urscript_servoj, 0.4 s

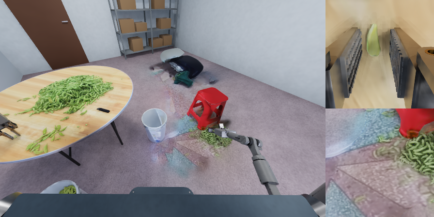R joints -98 96 111 -98 26 45 -13, 595 -425 624, 72 2 -69, 1 -100 -2, 81. L joints 54 43 -100 -32 -45 93 -23, 422 892 782, 0 -1 -100, 81 -59 0, 22. Torso joints 15. Base. Camera 60 1 1371, 72 -1 -70, 0 -100 1
servoj([-1.7147, 1.6841, 1.9403, -1.7025, 0.4584, 0.7853, -0.2302]) # right
rq_move(0) # right
servoj([0.9422, 0.7561, -1.7515, -0.5519, -0.7878, 1.6253, -0.4096]) # left
rq_move(185) # left
set_torso([0.015])
set_base([0.000, 0.000, 0.0000])

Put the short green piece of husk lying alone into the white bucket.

servoj([0.9414, 0.7563, -1.7503, -0.5502, -0.7816, 1.6222, -0.4089]) # left
rq_move(227) # left
set_base([0.000, 0.000, 0.0002])
